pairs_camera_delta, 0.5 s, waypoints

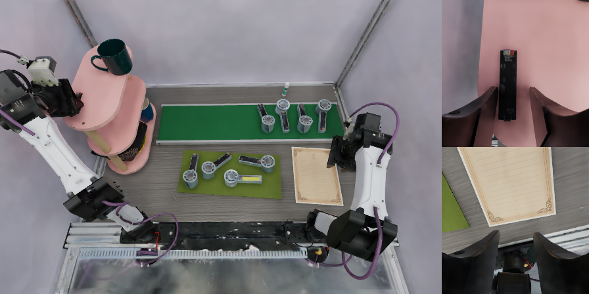R 406 66 853, 11 19 98, 96 25 -16, 43. L -461 -138 752, 0 -47 88, 100 -5 -3, 39. Camera 966, -2 -49 -87

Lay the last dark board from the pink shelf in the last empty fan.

R: position x=+0 y=+0 z=+0 rotation rx=+0.0 ry=+0.0 rz=-0.1 grip=+1 | L: position x=-7 y=-6 z=+2 rotation rx=+1.4 ry=-0.5 rz=+1.2 grip=+1
